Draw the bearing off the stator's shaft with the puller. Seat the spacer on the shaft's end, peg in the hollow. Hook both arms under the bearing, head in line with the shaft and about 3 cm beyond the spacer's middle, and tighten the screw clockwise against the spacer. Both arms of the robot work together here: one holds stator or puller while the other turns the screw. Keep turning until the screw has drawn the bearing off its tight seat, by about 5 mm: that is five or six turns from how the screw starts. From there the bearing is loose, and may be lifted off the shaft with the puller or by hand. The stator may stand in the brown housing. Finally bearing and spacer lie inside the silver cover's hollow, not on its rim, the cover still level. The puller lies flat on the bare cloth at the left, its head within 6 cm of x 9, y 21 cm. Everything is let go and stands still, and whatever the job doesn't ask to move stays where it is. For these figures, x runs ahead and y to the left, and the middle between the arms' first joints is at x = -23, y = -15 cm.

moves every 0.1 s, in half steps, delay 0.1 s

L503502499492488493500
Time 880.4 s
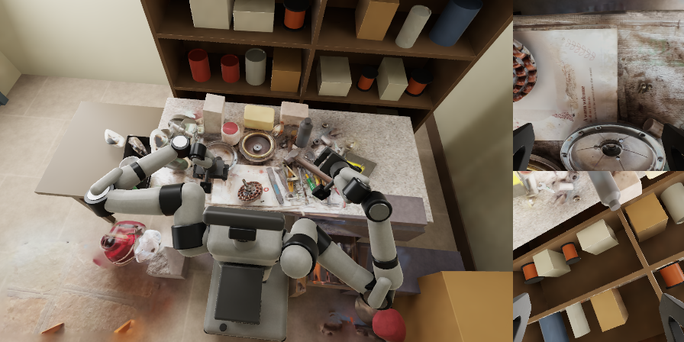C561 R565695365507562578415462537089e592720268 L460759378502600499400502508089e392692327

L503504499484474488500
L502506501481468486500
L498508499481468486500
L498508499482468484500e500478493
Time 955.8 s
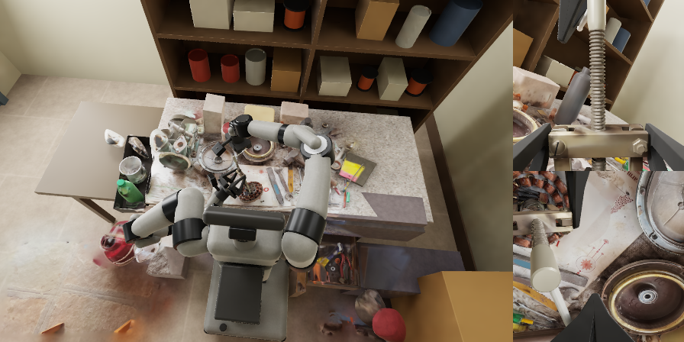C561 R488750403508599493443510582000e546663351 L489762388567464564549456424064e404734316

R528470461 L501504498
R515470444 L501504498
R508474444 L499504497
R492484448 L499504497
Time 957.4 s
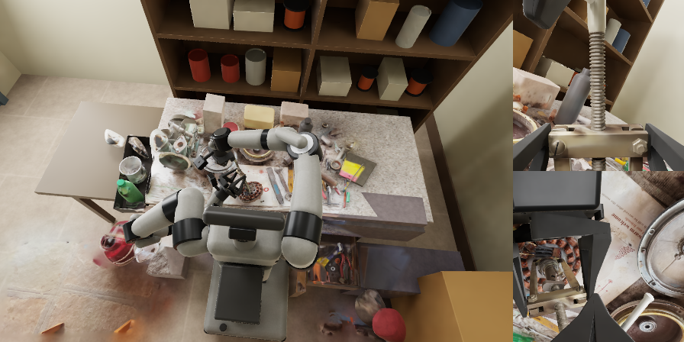C561 R471752391508599493444510582000e536663352 L488762388567463565549457424064e404734316

R516506554 L502504497
R523502554 L502506497
R514500532 L502506497
R516494519 L502506497
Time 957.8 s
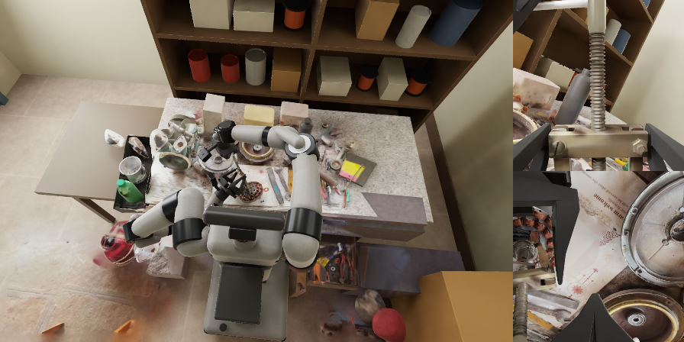C561 R474754400508599493443510581000e535666354 L489762389567463565549457424064e404734316

R522490514 L500506496
R529488518 L500506496
R526490516 L500506496
R519490511 L500506496
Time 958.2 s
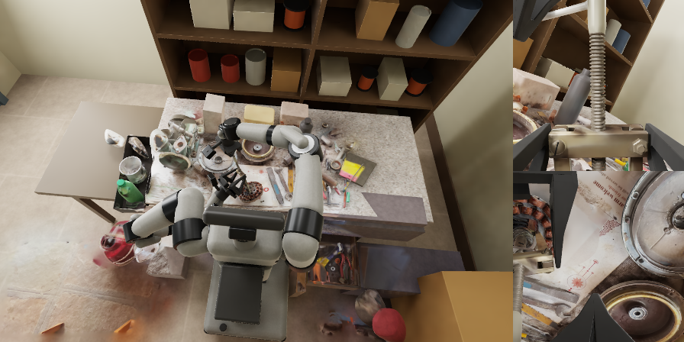C561 R478754403508599493443510582000e537666353 L489762389567463565549457424064e404734316

R515490509 L500506496
R517490510 L500506496
R515490509 L500506496
R515490509 L500506496
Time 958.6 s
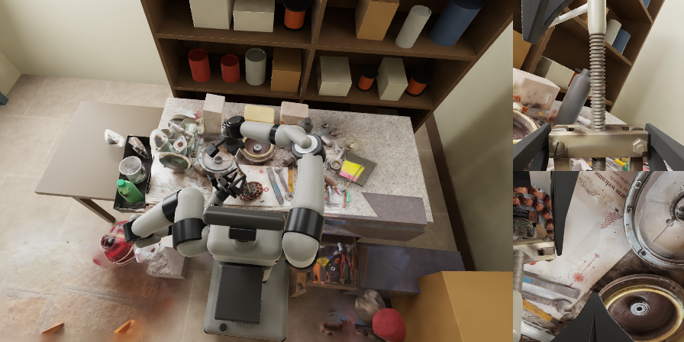C561 R481753404507599492443510582000e539666353 L489762389567463565549457424064e404734316

R512490507 L500506496
R507492504 L500506496
R502494504 L500506496
R499494502 L500506496
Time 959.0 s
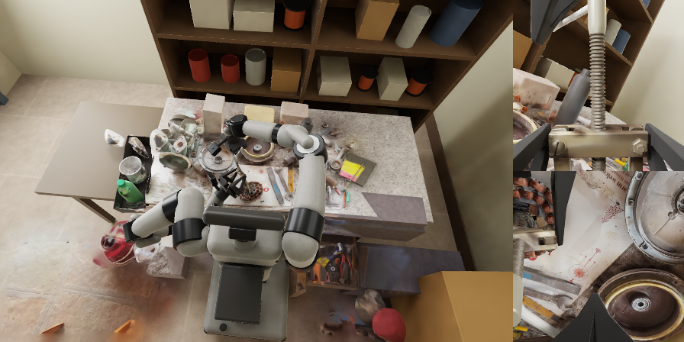C561 R482753405507599493444510582000e540666353 L489762389567463565549457424064e404734316

R499494502 L500506496
R499494502 L500506496
R499494502 L500506496
R499496502 L500506496
L500506496
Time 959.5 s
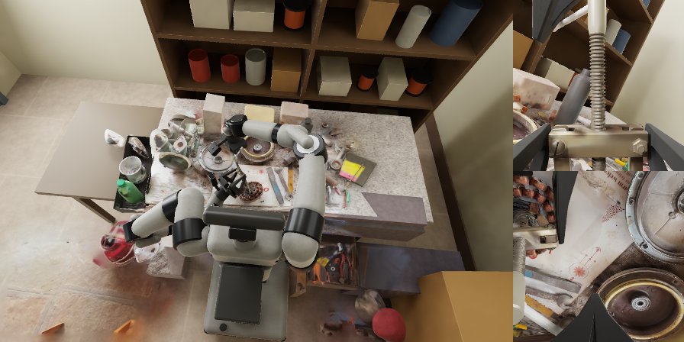C561 R483752405508599493443511582000e540665353 L489762389567463565549457424064e404734316

L500506496
L500506496
L498500499
L496494500
L497494501
L500494500
L500494500
